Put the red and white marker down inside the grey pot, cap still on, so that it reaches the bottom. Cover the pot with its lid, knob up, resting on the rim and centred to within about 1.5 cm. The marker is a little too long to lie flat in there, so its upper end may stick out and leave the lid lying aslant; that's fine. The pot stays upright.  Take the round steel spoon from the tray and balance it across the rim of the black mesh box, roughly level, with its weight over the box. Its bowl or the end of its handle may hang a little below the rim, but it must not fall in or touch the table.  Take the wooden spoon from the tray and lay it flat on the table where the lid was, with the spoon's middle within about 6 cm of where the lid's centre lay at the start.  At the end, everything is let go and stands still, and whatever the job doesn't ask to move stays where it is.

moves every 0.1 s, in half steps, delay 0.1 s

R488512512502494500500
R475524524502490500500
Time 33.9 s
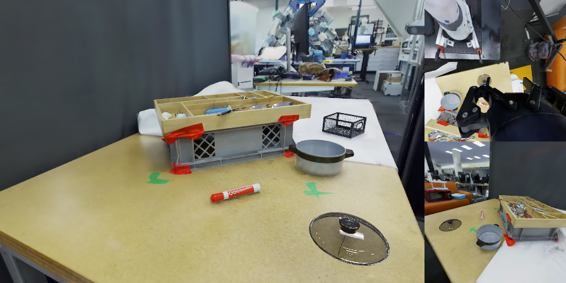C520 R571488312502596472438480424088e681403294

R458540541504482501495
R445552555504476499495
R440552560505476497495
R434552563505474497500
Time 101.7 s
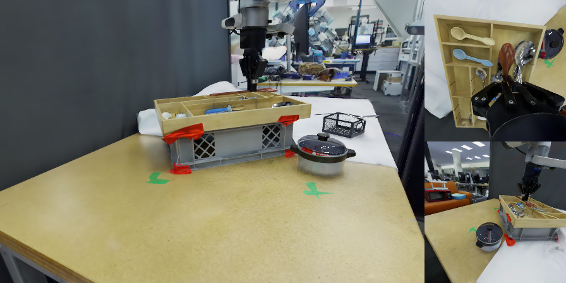C520 R532532445501600499534499406012e612432362

R529500410
R533500400
R538498395
R542498394
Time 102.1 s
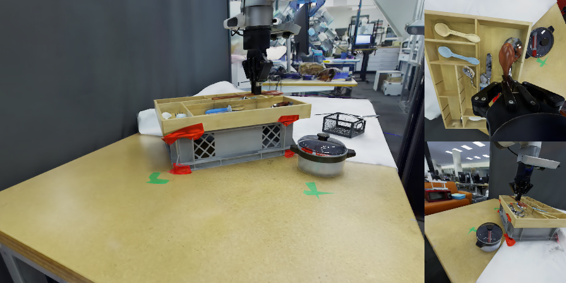C520 R534532433501600498535498406012e615425357

R544498394
R537498419
R537498421
R535498419503500505490
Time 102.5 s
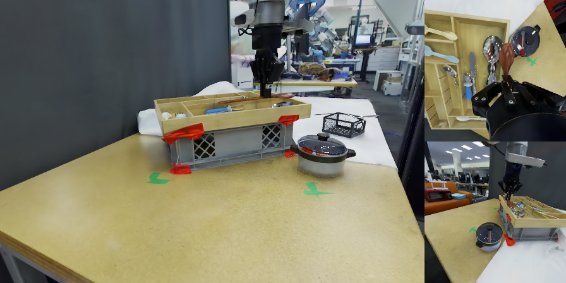C520 R538532420502600498535497406012e619416349

R535500409503500505490
R527500428505500505490
R528498426505498505490
R529498422505498505490
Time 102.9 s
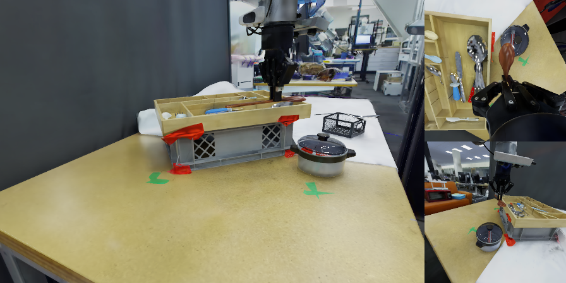C520 R542532408502600498535497406012e623411343

R530500412505500505490
R525498429505500505490
R526500425505500505490
R526502423505500505490
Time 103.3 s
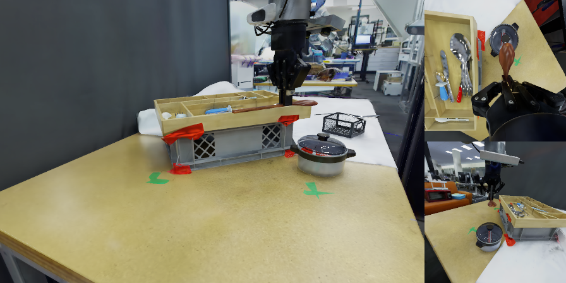C520 R545533397502600498535497406012e626407337

R530506414505500505490
R523504431505500505490
R523508429505500505490
R524510427505500505490
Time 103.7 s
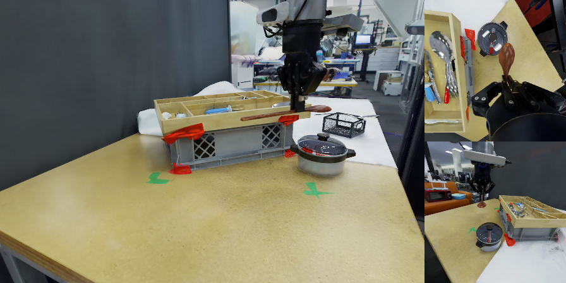C520 R549534386502600498535497406012e630404332

R525516417505500505490
R520512435505498505490
R521516433505498507490
R521520431505500507490
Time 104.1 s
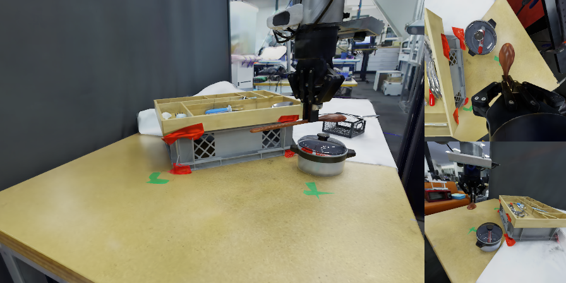C520 R552537375503600498535497406012e632402327

R522526423505500507490
R517520438505500507490
R517524438505500507490
R518530436505500507490
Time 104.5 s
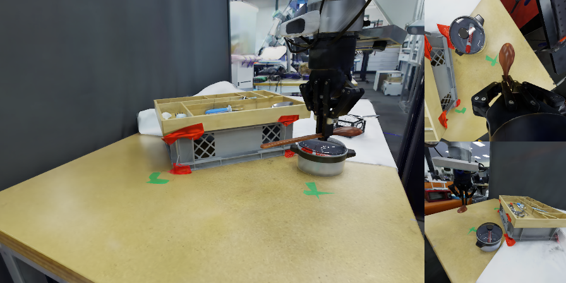C520 R555542364502600498535497406012e633401324

R519538428505500505490
R515528442505498505490
R513532441505498505490
R512538443505498507490
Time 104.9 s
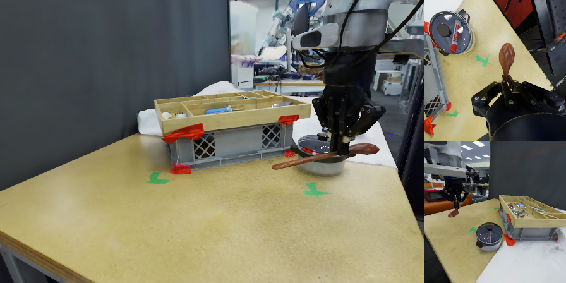C520 R558548354503600498534497406012e633401322

R515548438505498507490
R511540451505498505490
R508554457505498505490
R501566462503496505490
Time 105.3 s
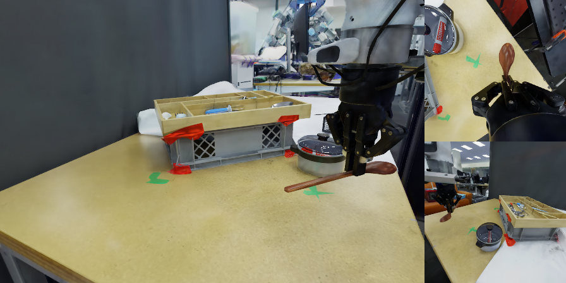C520 R562553346502600499534498406012e631402322

R501580462503496505490
R498568469
R496570479
R490564490
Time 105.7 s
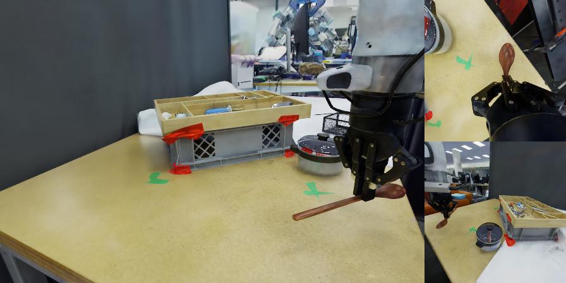C520 R563563341503600500534499406012e625404326

R489560496501498506490
R486556497501498506490
R482544499
R480536500
